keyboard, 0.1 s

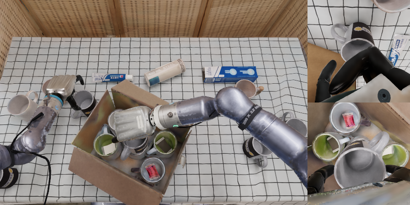R -51 637 148, 2 100 -8, -98 1 -18, 79, tips -4 80 134, -11 146 143, -22 76 95, -35 84 77, -53 81 72. L -264 739 318, 33 95 1, -2 0 100, 90, tips -1 71 136, 9 150 139, 20 79 90, 36 82 80, 49 81 62. Camera 864, 1 93 37, 100 -1 0

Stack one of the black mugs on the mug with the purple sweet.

R> f4 w1 x45 L> z7
